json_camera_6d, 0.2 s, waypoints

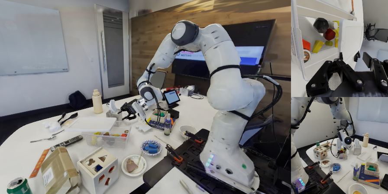R -182 141 939, -85 50 17, -53 -81 -26, 54. Camera 658, 3 -94 -34
{"arm": {"position": [-0.182, 0.141, 0.939], "rotation": [-0.005, 0.310, -0.951, -0.530, -0.807, -0.260], "gripper": 0.054}}

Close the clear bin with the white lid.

{"arm": {"position": [-0.199, 0.156, 0.939], "rotation": [-0.089, 0.284, -0.955, -0.530, -0.825, -0.196], "gripper": 0.053}}
